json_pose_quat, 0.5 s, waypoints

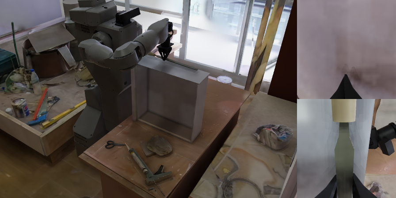R 356 78 492, -2 -1 -100, -2 100 -1, 19. L 402 126 258, 48 -88 -4, -88 -48 0, 0. Camera 1199 -1331 1299, -47 68 -56, 82 57 0
{"right": {"position": [0.356, 0.078, 0.492], "rotation": [0.010, 0.009, -1.000, 0.003], "gripper": 0.019}, "left": {"position": [0.402, 0.126, 0.258], "rotation": [0.352, 0.620, -0.371, 0.595], "gripper": 0.000}}

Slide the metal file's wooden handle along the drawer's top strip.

{"right": {"position": [0.356, 0.087, 0.497], "rotation": [-0.001, 0.012, -1.000, 0.003], "gripper": 0.000}, "left": {"position": [0.403, 0.125, 0.258]}}
